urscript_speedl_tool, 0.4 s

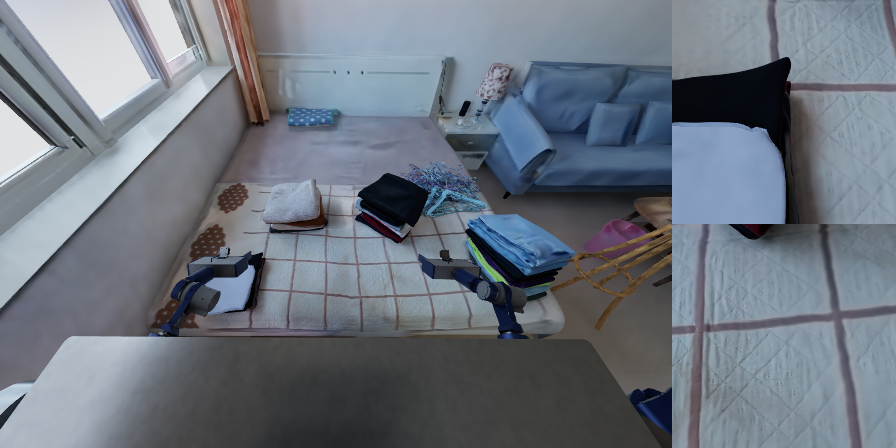R 391 737 452, -1 68 73, 100 2 -1, 86. L -371 730 455, 2 66 75, 100 -3 -1, 86. Base. Camera 1000, 1 76 65, 100 -2 0

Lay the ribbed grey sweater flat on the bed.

speedl(in_tool([0.000, 0.000, 0.000, 0.00, 0.00, 0.00]), a=5) # right
rq_move(0) # right
speedl(in_tool([0.000, 0.000, 0.000, 0.00, 0.00, 0.00]), a=5) # left
rq_move(0) # left
set_base([0.022, 0.046, 0.009])
